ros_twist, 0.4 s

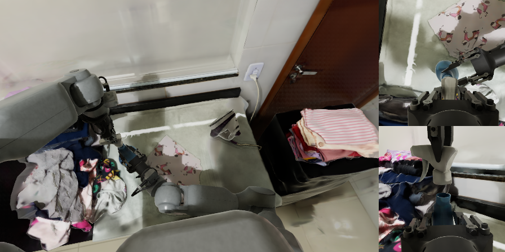R 473 189 157, 79 57 -22, 59 -81 0, 41. L 472 188 268, -1 0 -100, -98 -19 1, 31. Camera 104 -32 958, 47 -9 -88, -18 -98 0

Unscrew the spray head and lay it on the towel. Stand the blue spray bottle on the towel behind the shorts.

right_twist: {linear: {x: -0.001, y: -0.001, z: 0.010}, angular: {x: 0.00, y: 0.00, z: 0.00}}
right_gripper: {position: 0.015}
left_twist: {linear: {x: 0.002, y: 0.000, z: 0.025}, angular: {x: 0.00, y: 0.00, z: 0.00}}
left_gripper: {position: 0.009}
